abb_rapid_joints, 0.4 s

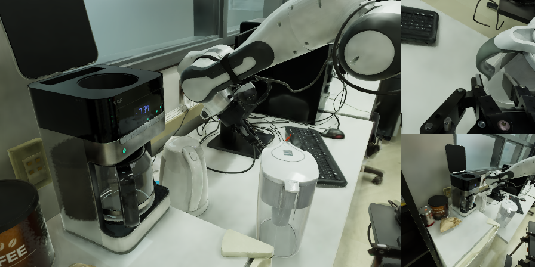R joints -17 59 -8 -60 -14 80 -42, 519 -304 218, -69 -6 -72, -28 94 20, 36. Camera 407 512 654, 31 -84 -44, -94 -35 0
MoveAbsJ [-17.2,58.7,-8.1,-59.9,-13.6,79.5,-41.7], vmax, fine, tool0;
g_MoveTo 36.0;

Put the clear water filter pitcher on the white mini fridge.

MoveAbsJ [-17.4,62.0,-8.5,-54.5,-15.0,76.5,-43.2], vmax, fine, tool0;
